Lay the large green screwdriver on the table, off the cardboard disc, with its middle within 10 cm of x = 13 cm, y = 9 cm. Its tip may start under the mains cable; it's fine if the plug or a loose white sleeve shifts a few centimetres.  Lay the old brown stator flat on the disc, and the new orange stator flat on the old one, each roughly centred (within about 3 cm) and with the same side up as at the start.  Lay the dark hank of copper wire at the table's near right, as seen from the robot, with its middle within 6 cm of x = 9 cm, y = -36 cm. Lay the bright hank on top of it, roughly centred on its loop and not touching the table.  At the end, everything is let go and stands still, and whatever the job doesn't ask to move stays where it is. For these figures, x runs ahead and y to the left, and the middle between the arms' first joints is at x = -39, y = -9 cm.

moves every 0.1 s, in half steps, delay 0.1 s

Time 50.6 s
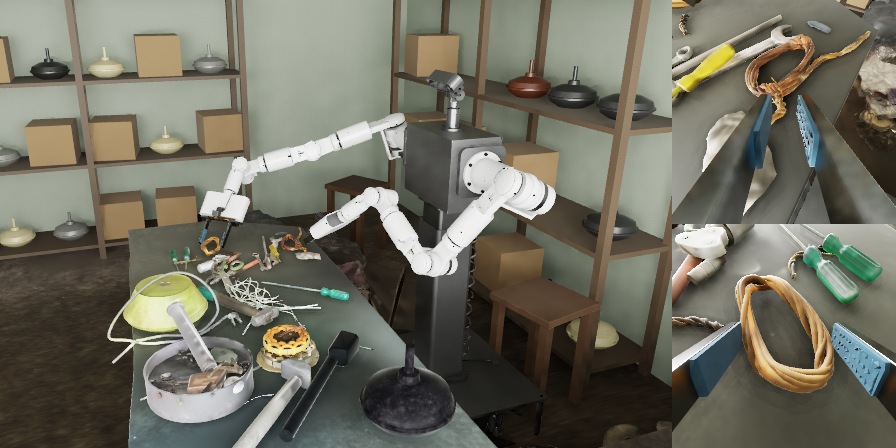C520 R394702748478570432404497529073e477628821 L476696746439564548561499579020e563683665

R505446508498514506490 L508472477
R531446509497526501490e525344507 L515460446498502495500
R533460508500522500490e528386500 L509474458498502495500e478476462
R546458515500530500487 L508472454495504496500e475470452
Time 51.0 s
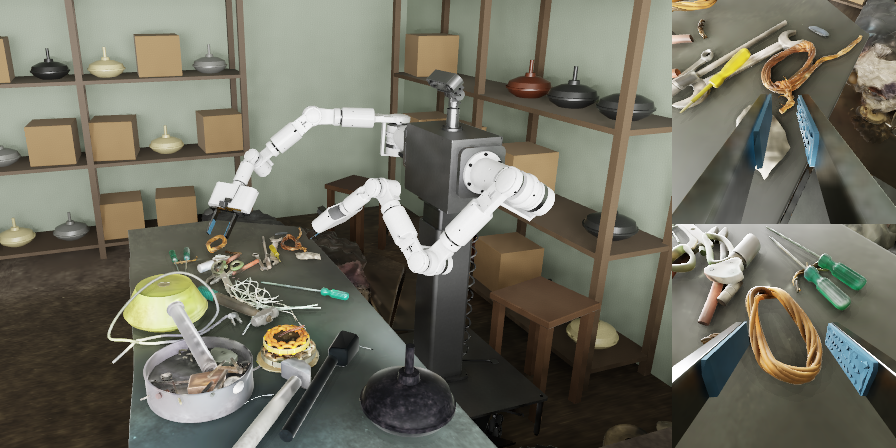C520 R398692751466569436410495542055e479601826 L478689738441565547561499579020e560679660

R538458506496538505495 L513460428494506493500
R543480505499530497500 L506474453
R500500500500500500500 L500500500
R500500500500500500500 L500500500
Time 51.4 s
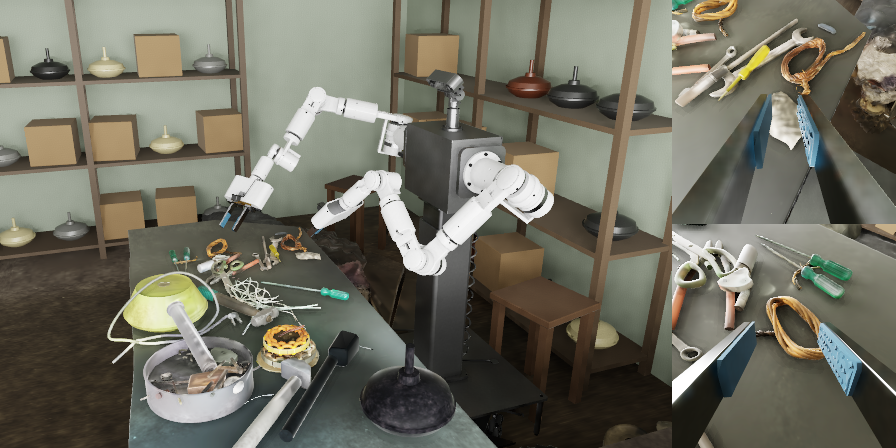C520 R403687751455567441417494556051e482589833 L480685730444568547563499577020e556675653

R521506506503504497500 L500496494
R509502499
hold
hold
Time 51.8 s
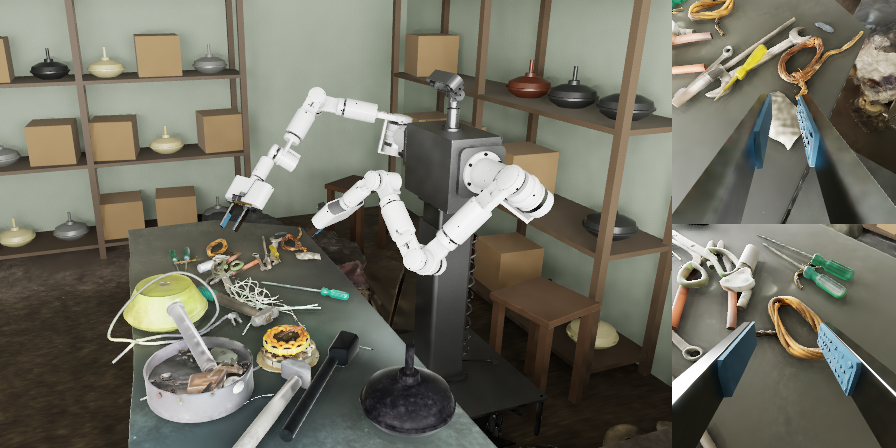C520 R407688751456569442418495557051e481589833 L480684730444568547564498577020e556675653

hold
R494502498500494500540
R489504496500488500540
R480510491502470501530
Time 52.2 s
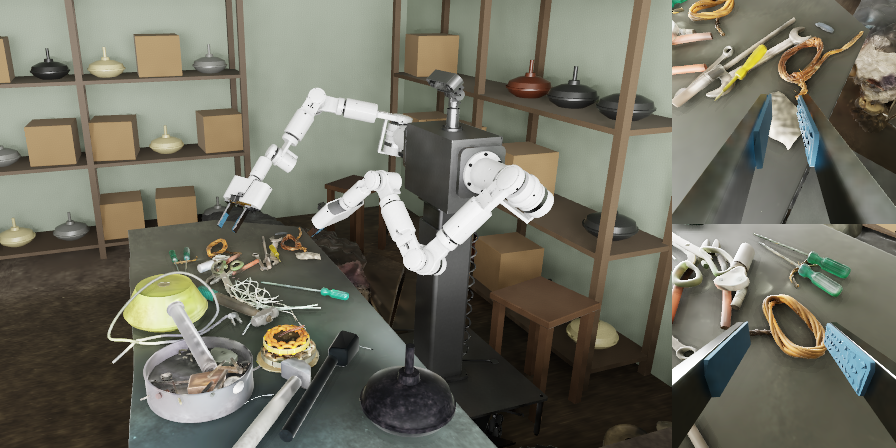C520 R404689752458569441416495554075e481593830 L480684730444568547564499577020e556675653

R469514486501460498517
R473528488503458499500
R473534488501462498500
R484532492501474498500
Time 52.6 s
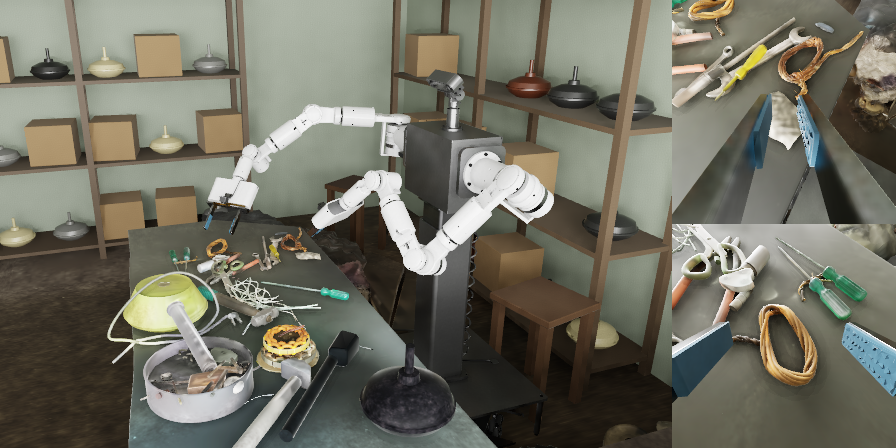C520 R396690748476568431404496529092e478610823 L480684730444568547564499577020e556675653

R495530496501484498500
R499518497501492498500
R504512501
R503504499
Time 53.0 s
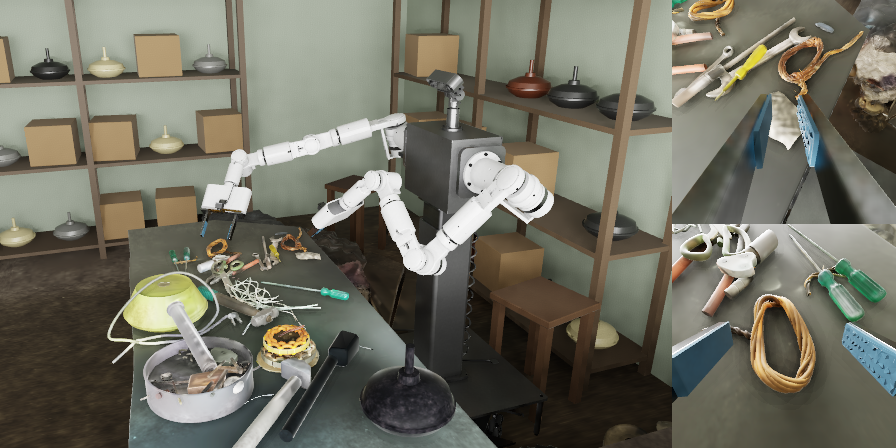C520 R396695748482569430402496521092e476632821 L480684730444568547564499577020e556675653

hold
Re501490504
Re501490504
hold
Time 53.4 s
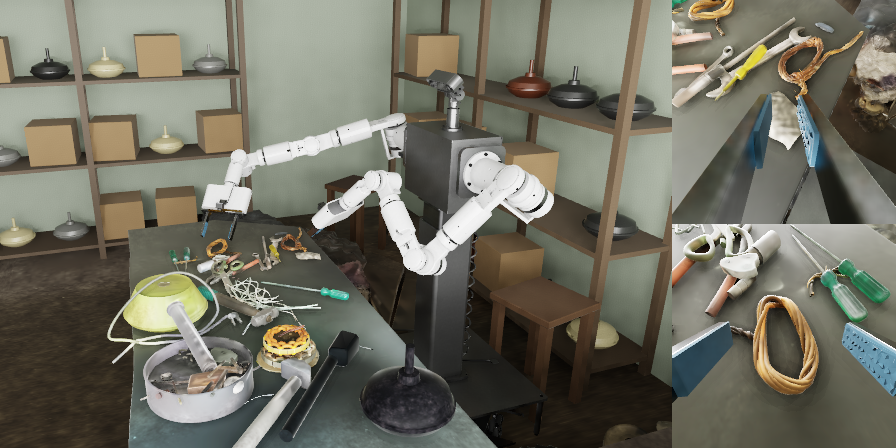C520 R396695748483569430402497521092e476632821 L480684730444568547564499577020e556675653

hold
hold
hold
hold
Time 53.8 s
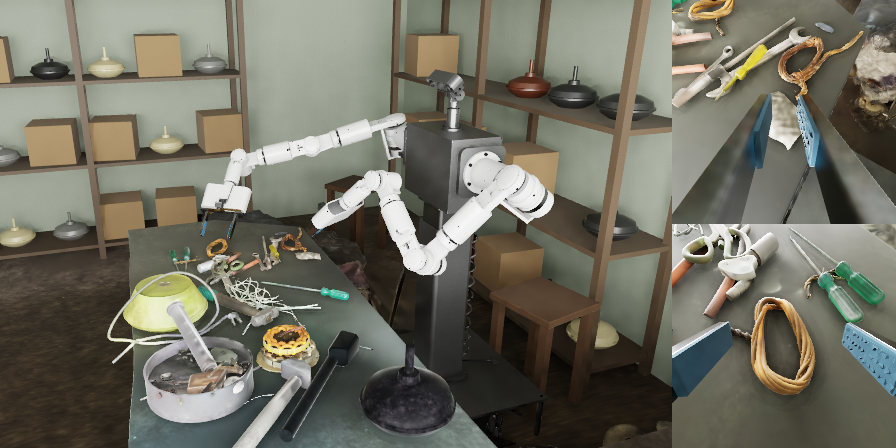C520 R396694748482569430402496521092e476632821 L480684730444568547564499577020e556675653

Re502494507
Re502494507
Re502494507
R499508497500502500500
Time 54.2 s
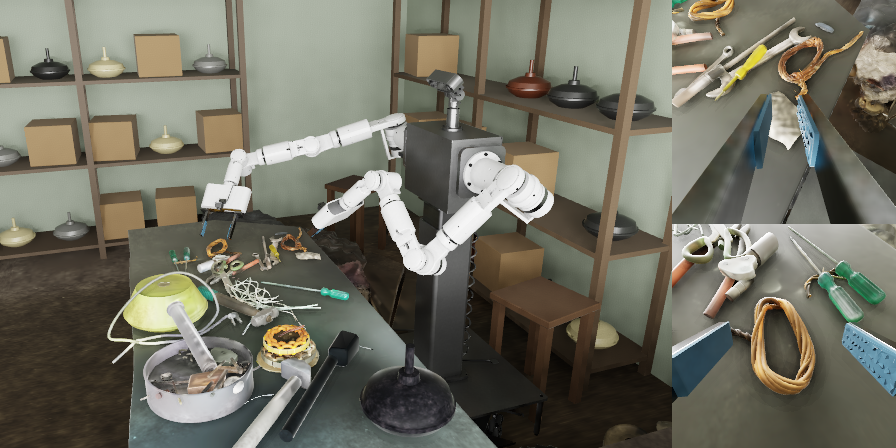C520 R395694748482569430402496521092e476632820 L480684730444568547564499577020e556675653

R500514494500504500500
R502514494
R501514496499502497500
R499516496499504497500
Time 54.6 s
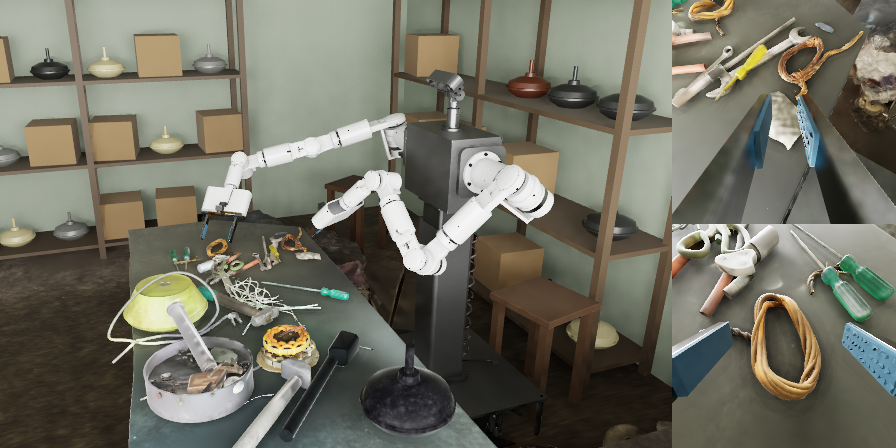C520 R396697747482569430403497523092e476633820 L480684730444568547564499577020e556675653

R499514497
R501512498
R500516500
R500518500
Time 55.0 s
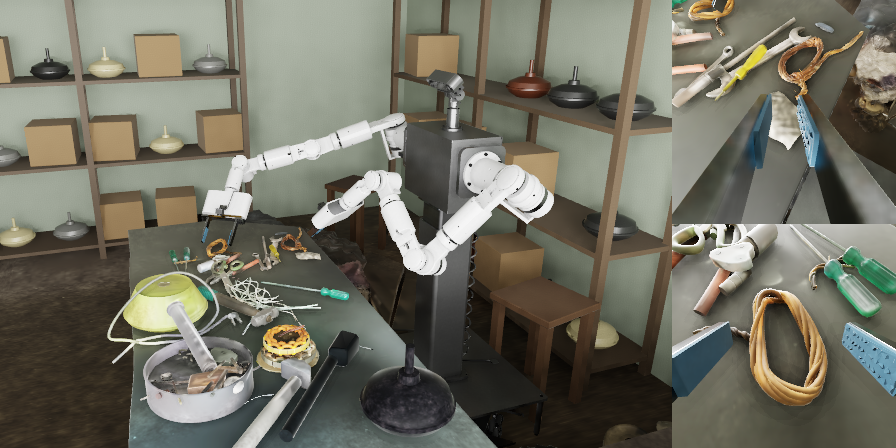C520 R396701746481569430403498524092e477635819 L480684730444568547564499577020e556675653

R500518500
R500518500
R500516500
R500510500
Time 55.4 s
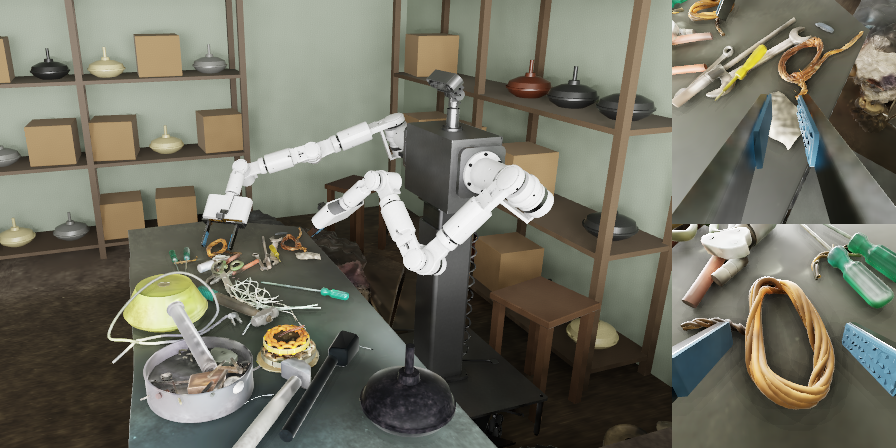C520 R396704746481569430403498524092e477637819 L480684730444568547564499577020e556675653

hold
hold
hold
hold
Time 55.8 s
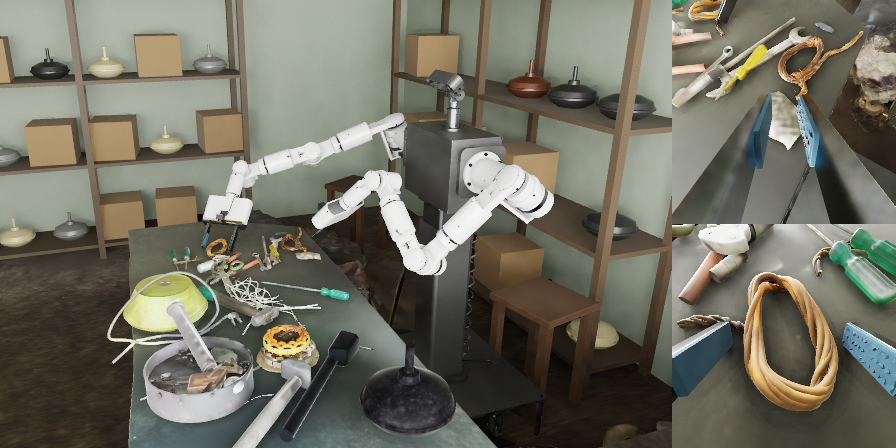C520 R396705746481569430403498524092e477638819 L480684730444568547564499577020e556675653

R500500500500500500460
R500500500500500500460
R500500500500500500465
R500500500500500500477
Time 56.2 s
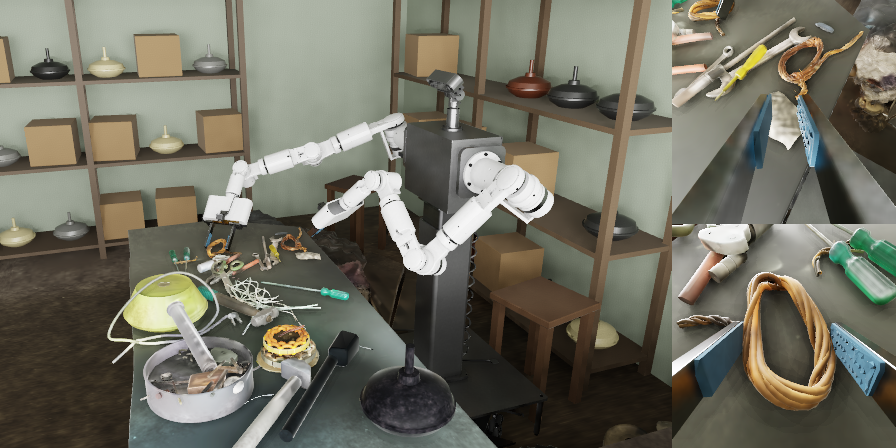C520 R396705746481569430403498524069e477637819 L480684730444568547564499577020e556675653

R500500500500500500477
R500500500500500500477
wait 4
R500492500
R500484500
R504466501501500498490
R506472502500502500490
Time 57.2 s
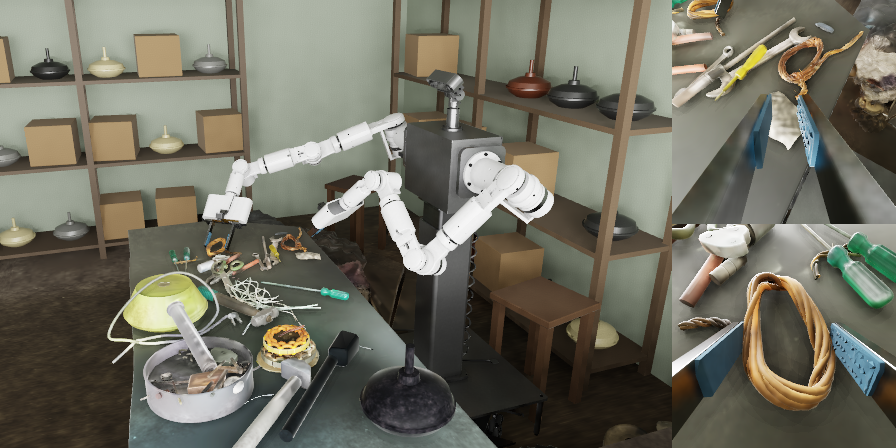C520 R397702746482570431403498524069e477634819 L480684730444568547564499577020e556675653

R490474516499508502490e516578514
R501468509499506502490e532660495
R534448500499506504490e549736512
R526448512499510504490e544750531
